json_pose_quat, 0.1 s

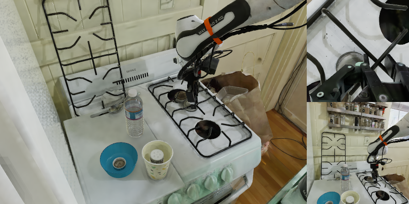R 508 -10 25, -33 5 -94, -53 81 23, 31. Camera 31 548 681, 60 -44 -67, -59 -81 0
{"arm": {"position": [0.508, -0.010, 0.025], "rotation": [0.154, 0.296, -0.940, -0.076], "gripper": 0.031}}

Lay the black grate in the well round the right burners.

{"arm": {"position": [0.516, -0.008, 0.021], "rotation": [0.143, 0.294, -0.942, -0.074], "gripper": 0.000}}
